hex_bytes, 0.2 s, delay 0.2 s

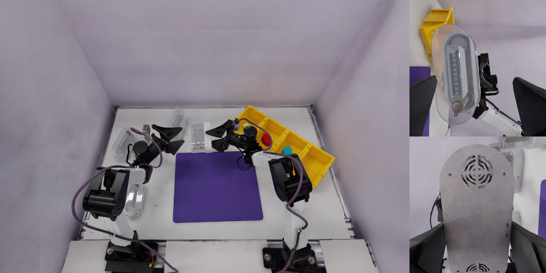R 12 833 539, -89 9 45, 4 99 -11, 70. L -118 805 531, 62 2 78, 0 -100 2, 93. Camera 989, -1 84 55, 100 1 0

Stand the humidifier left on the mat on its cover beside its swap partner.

8017F58048087FB7F7AFE800800800800800800010
